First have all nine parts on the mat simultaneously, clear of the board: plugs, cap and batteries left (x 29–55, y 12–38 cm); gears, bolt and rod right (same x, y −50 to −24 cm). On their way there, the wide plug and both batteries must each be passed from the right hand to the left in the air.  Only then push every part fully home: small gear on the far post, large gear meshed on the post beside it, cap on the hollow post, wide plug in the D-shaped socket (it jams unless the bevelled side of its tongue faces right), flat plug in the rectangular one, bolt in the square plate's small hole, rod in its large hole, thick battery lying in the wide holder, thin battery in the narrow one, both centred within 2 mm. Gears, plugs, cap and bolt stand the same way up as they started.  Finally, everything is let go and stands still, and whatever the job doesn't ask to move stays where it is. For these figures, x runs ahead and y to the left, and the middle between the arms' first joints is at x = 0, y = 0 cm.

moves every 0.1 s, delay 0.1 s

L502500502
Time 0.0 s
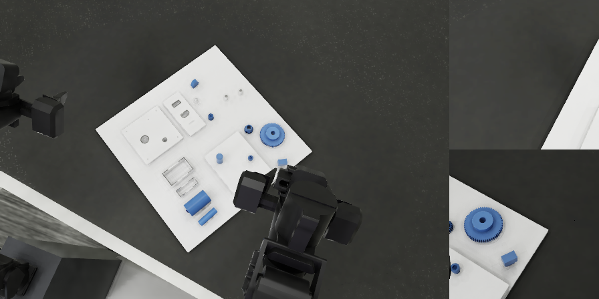C573 R529657285526567570594498467086 L414656328528566570593500463087

L507502507499502501500
L515504514498505502500
L523507521497507502500
L530510526497509503500
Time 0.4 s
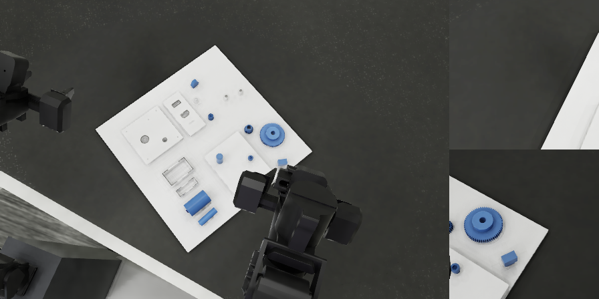C573 R529657285526567570594498467086 L418658332530568567591500459087

L537515531496510504500
L543521533495511504500
L547528533495512504500
L550535531495513505500
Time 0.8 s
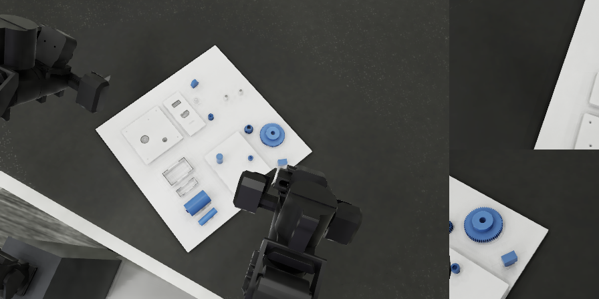C573 R529657285526567570594498467086 L435667345536574556583502445087

L552541530495514505500
L553546526495514504500
L551549521495513504500
L547551515496512504500
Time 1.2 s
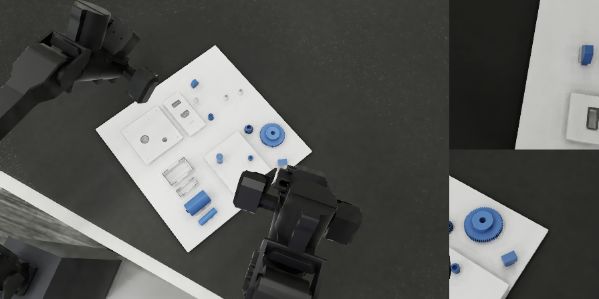C573 R529657285526567570594498467086 L456687356540581543571502430087

L542550511496511503500
L536546507496509503500
L528539504497508502500
L521529501498506502500
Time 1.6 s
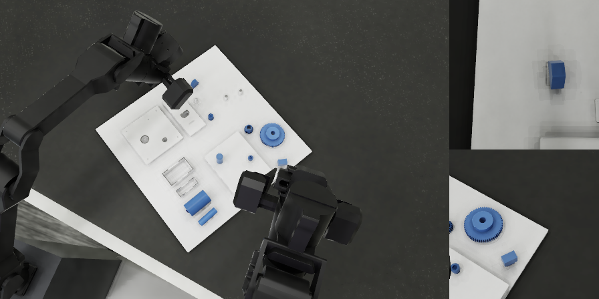C573 R529657285526567570594498467086 L469704358542584533562500422087

L512518501499503501500
L505506501
hold
hold
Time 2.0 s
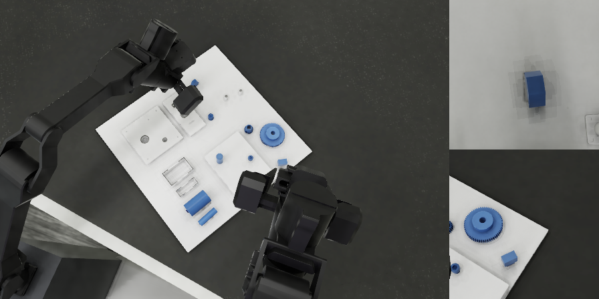C573 R529657285526567570594498467086 L474710358542585530558500419087

hold
hold
L503504502499494501460
L505507503498488502460
L504506502498490502461
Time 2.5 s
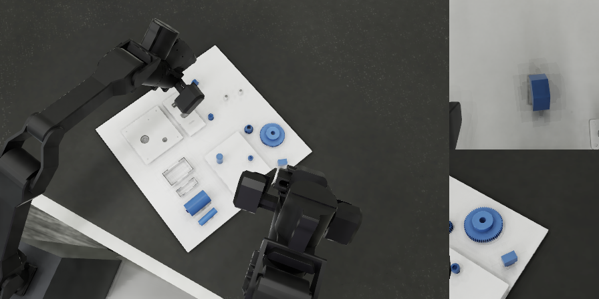C573 R529657285526567570594498467086 L475712359539586533565500424049

L503507502499496501476
L503507504
L503507503
L502506503
